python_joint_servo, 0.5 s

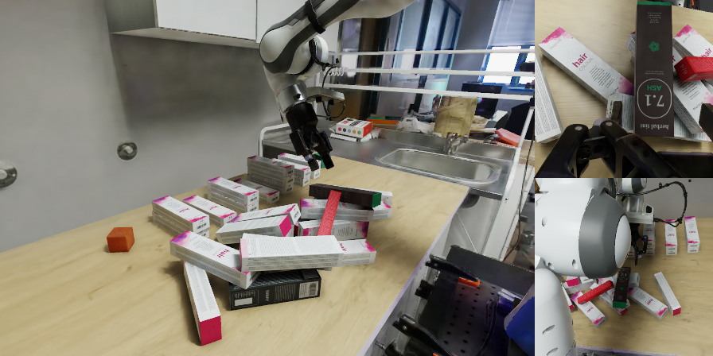R joints -12 26 6 -96 1 84 -11, 482 -39 138, -61 13 -78, -2 98 18, 74. Camera 135 569 365, 62 -70 -35, -75 -66 2
arm.servo_j([-0.207, 0.454, 0.108, -1.679, 0.013, 1.461, -0.185])
arm.gripper.move(0.074)

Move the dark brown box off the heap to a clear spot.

arm.servo_j([-0.208, 0.446, 0.109, -1.753, 0.024, 1.523, -0.182])
